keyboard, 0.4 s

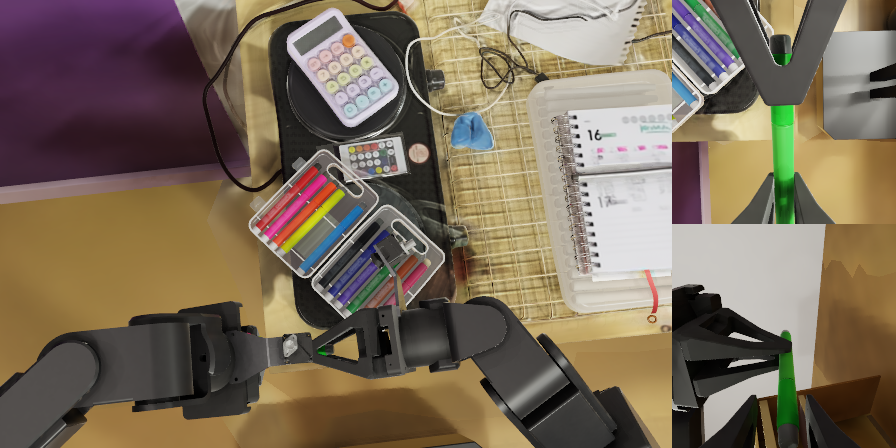R -15 706 20, -96 25 -12, 25 97 3, 29. L -81 720 13, 38 92 4, 11 -1 -99, 11. Camera 899, 0 98 21, 100 0 0

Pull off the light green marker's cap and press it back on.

R> r1 w1 x29 L> x5
